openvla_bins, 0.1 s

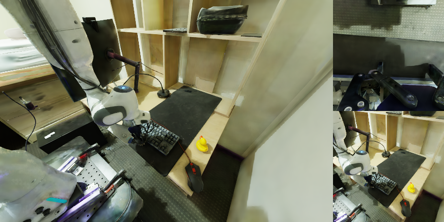R -165 176 635, 1 77 64, -79 -39 47, 88. Camera 552, -1 -76 -65

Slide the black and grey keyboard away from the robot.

128 128 128 128 128 128 254
